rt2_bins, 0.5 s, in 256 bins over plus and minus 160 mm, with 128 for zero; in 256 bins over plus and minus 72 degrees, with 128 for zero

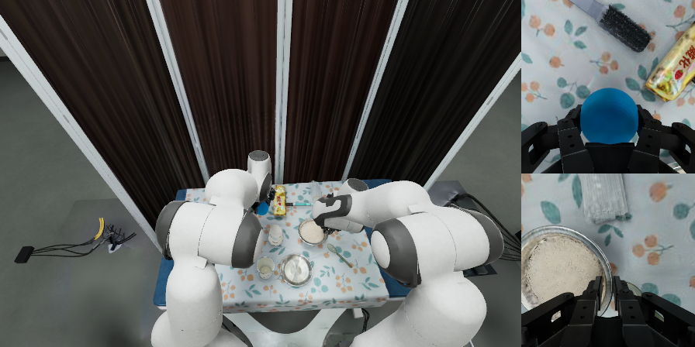R 464 -177 89, 1 14 -99, -10 -99 -14, 13. L 547 113 139, 0 0 -100, 55 -83 0, 53. Camera -96 75 1107, 66 4 -75, 2 -100 -3

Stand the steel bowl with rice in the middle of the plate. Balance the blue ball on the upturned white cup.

0 128 128 128 128 128 128 255 126 126 135 128 128 128 95
